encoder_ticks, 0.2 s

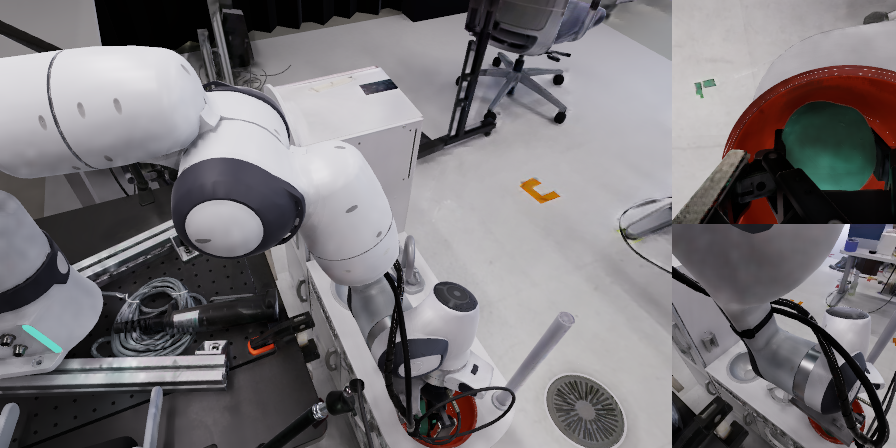R joints -15 84 -7 -77 -15 159 3, 556 -240 51, -10 -19 -98, 7 98 -20, 57. Camera 288 -472 965, 22 63 -74, 94 -33 0
1877,3001,1964,1167,1880,3857,2080,57

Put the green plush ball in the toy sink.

1883,2999,1959,1164,1880,3854,2085,17
